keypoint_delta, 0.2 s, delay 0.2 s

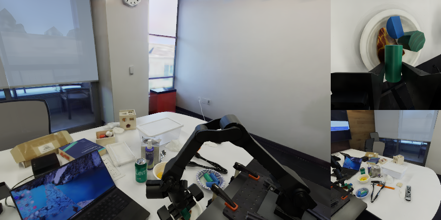R 100 617 471, 28 94 22, 82 -35 45, 25. Camera 664, 1 34 94, 100 -4 0

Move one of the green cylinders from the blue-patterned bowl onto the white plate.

R499508500513496506491504494
